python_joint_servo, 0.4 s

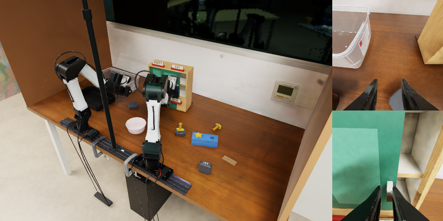R joints 26 108 50 50 16 1, 488 -69 186, 98 16 -14, 16 -99 2, 17. L joints -6 84 29 22 -13 -7, 381 238 109, 83 12 -55, 14 -99 0, 34. Camera -598 -742 901, 67 47 -57, 57 -82 -1
right.servo_j([0.447, 1.890, 0.879, 0.864, 0.283, 0.026])
right.gripper.move(0.017)
left.servo_j([-0.107, 1.460, 0.501, 0.377, -0.229, -0.127])
left.gripper.move(0.034)

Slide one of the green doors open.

right.servo_j([0.566, 1.939, 0.953, 0.831, 0.426, 0.067])
